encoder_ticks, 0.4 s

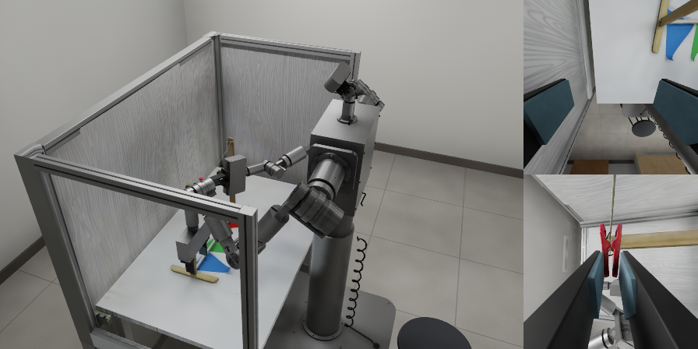R joints 130 -98 19 60 37 15 -86, 480 89 437, 47 87 15, -1 18 -98, 14. L joints -121 -89 106 -110 -14 139 -24, 388 410 337, 0 0 -100, 0 -100 0, 82. Camera -249 1392 1484, 31 -77 -56, -93 -37 0
3525,933,2268,2730,2466,2220,1068,14,674,1041,3253,798,1885,3625,1773,82

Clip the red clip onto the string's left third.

3538,933,2253,2712,2470,2237,1078,9,674,1041,3253,798,1885,3625,1773,82
